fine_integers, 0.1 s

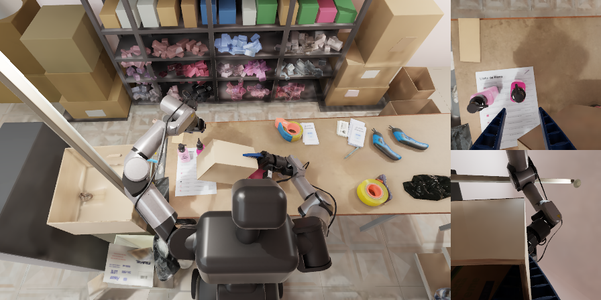R 393 -20 227, -8 84 53, 6 -53 85, 3. L 510 204 256, 34 -9 -94, -3 -100 9, 42. Camera -155 48 1209, 51 2 -86, 0 -100 -2
39257,-2036,22748,645,-14760,-26701,341,51003,20373,25584,30043,-271,5238,4170

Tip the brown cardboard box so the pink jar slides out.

39359,-2318,23182,655,-14546,-26818,0,51009,20375,25586,30042,-271,5240,4238
